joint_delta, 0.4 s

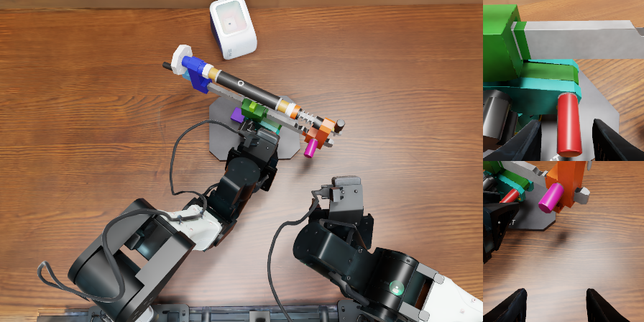R joints 59 53 42 -51 37 47, 200 -115 171, 72 2 -69, 4 -100 1, 42. L joints -40 104 33 46 -11 -5, 352 -17 77, 80 -44 -41, -48 -88 0, 36. Camera 49 44 896, 31 -1 -95, -2 -100 0

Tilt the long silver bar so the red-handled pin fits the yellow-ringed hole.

R500500500500501500501 L502501500501506505496
